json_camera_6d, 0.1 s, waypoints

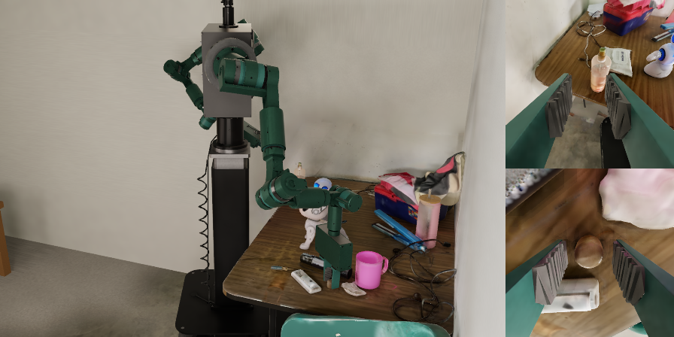R 249 354 1692, 0 94 34, 37 31 -87, 41. L 80 -85 2339, 82 54 20, 1 34 -94, 30. Base. Camera 936, 0 -94 -34
{"right": {"position": [0.249, 0.354, 1.692], "rotation": [0.927, -0.129, 0.351, 0.374, 0.314, -0.872], "gripper": 0.041}, "left": {"position": [0.080, -0.085, 2.339], "rotation": [0.572, -0.771, -0.278, 0.006, 0.343, -0.939], "gripper": 0.030}, "base": [0.000, 0.000, 0.000]}

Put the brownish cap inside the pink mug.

{"right": {"position": [0.248, 0.354, 1.692], "rotation": [0.925, -0.137, 0.354, 0.379, 0.306, -0.873], "gripper": 0.012}, "left": {"position": [0.080, -0.085, 2.339], "rotation": [0.573, -0.772, -0.275, 0.006, 0.339, -0.941], "gripper": 0.030}, "base": [0.000, 0.000, 0.001]}
